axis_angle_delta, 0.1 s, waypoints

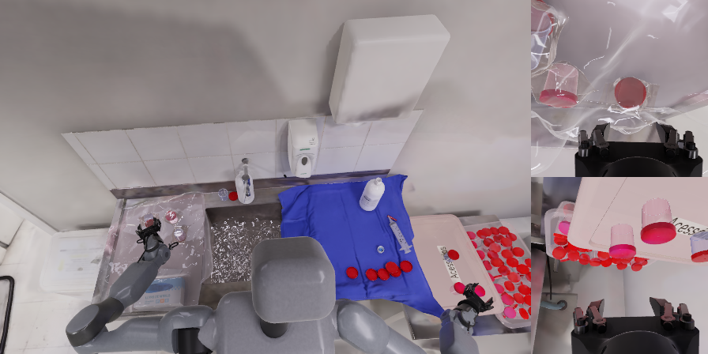R 125 -923 364, 41 -81 -41, 89 45 0, 67. L 544 568 432, 77 41 -49, -47 88 0, 68. Camera -118 7 1710, 56 -2 -83, -7 -100 -2

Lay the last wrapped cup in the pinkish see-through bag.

right position: 0.0 0.0 0.0; rotation: 0.31 -0.89 -0.35 0.1; gripper: 6.8
left position: -1.8 -1.5 4.4; rotation: 0.31 -0.02 -0.95 1.0; gripper: 6.8
